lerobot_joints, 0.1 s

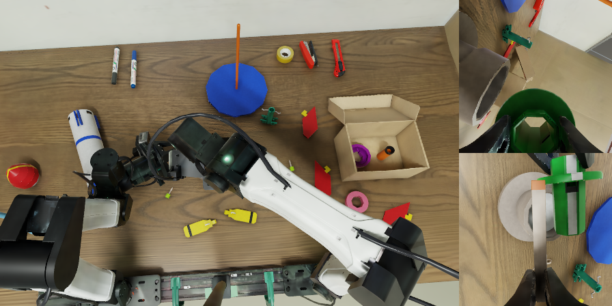R joints 49 92 81 -59 12 -44, 271 -2 190, 36 11 -93, 93 -2 36, 7. L joints -7 100 22 64 54 -102, 326 79 130, 48 -86 -16, 41 7 91, 30. Camera 54 -25 835, 34 -2 -94, -7 -100 0
{"right_j1.pos": 48.7, "right_j2.pos": 91.9, "right_j3.pos": 80.8, "right_j4.pos": -58.9, "right_j5.pos": 11.8, "right_j6.pos": -44.4, "right_grip.pos": 7, "left_j1.pos": -6.8, "left_j2.pos": 99.9, "left_j3.pos": 21.9, "left_j4.pos": 64.4, "left_j5.pos": 54.0, "left_j6.pos": -101.7, "left_grip.pos": 31}

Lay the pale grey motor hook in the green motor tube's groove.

{"right_j1.pos": 48.8, "right_j2.pos": 91.9, "right_j3.pos": 80.9, "right_j4.pos": -58.9, "right_j5.pos": 12.1, "right_j6.pos": -44.0, "right_grip.pos": 0, "left_j1.pos": -6.0, "left_j2.pos": 101.4, "left_j3.pos": 19.9, "left_j4.pos": 71.5, "left_j5.pos": 58.8, "left_j6.pos": -105.4, "left_grip.pos": 0}
